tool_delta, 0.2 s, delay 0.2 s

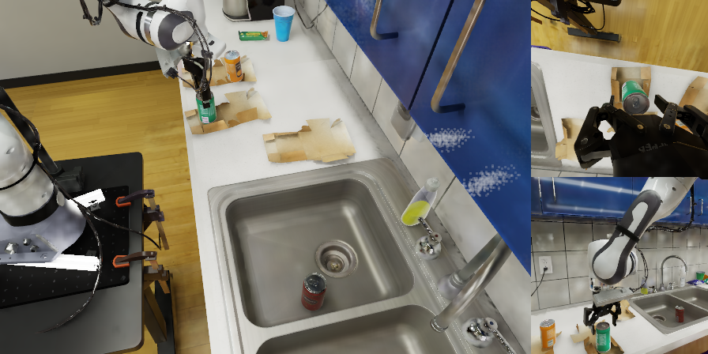R -197 695 899, 1 100 -1, -37 1 93, 88. Camera 789, 0 77 64, 100 0 0

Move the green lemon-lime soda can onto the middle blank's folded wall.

R495501505500500499500
